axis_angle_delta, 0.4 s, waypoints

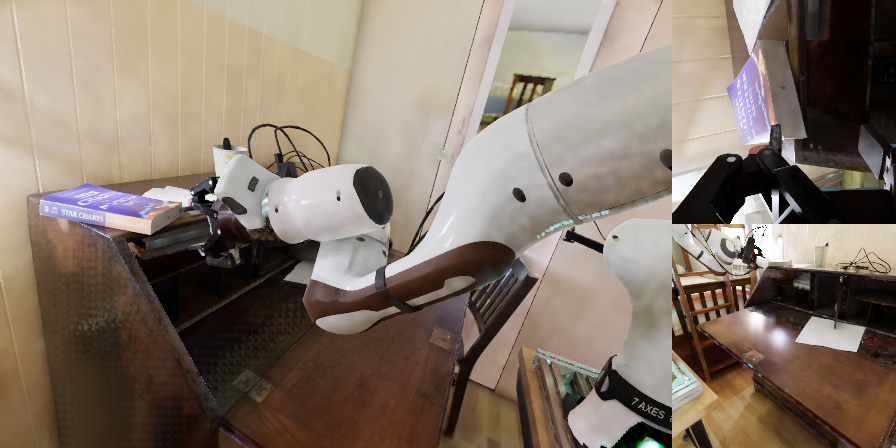R 747 203 277, 90 -11 -42, -41 8 -91, 60. Camera 353 589 505, 32 -89 -33, -90 -39 17

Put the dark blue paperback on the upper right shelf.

position: 1.3 2.0 2.0; rotation: -0.56 -0.68 0.46 4.6; gripper: 6.1
